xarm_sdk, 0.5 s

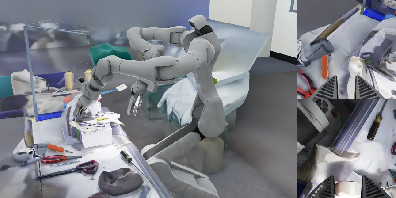R 204 -6 173, 37 22 -90, 60 69 41, 49. L 495 87 218, 42 -47 -78, -65 -75 10, 32. Base. Camera 338 1676 871, -13 -93 -34, -99 13 0
right.set_servo_cartesian([203.9, -5.7, 173.3, 155.8, 7.0, 135.7])
right.set_gripper_position(347)
left.set_servo_cartesian([494.6, 87.1, 218.2, 172.4, -38.4, -36.4])
left.set_gripper_position(227)
base.move(0.0, 0.0, 0.0)

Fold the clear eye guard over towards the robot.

right.set_servo_cartesian([204.0, -5.5, 173.5, 155.6, 7.1, 135.8])
right.set_gripper_position(357)
left.set_servo_cartesian([467.4, 29.8, 314.9, 165.8, -47.3, -59.6])
left.set_gripper_position(231)
